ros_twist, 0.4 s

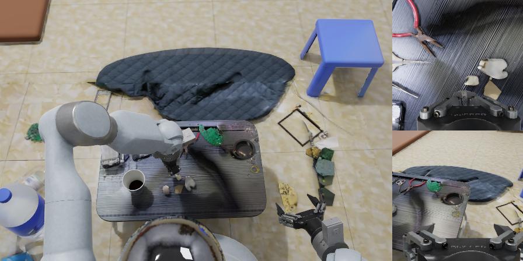R 296 -335 450, 78 20 -59, 25 -97 0, 102. L 457 42 291, 0 0 -100, -88 -47 0, 8. Camera -40 -24 1542, 47 -2 -88, -4 -100 0

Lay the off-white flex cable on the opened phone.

right_twist: {linear: {x: 0.000, y: 0.000, z: 0.000}, angular: {x: 0.00, y: 0.00, z: 0.00}}
right_gripper: {position: 0.102}
left_twist: {linear: {x: 0.145, y: 0.142, z: 0.059}, angular: {x: -0.01, y: 0.00, z: -0.01}}
left_gripper: {position: 0.003}
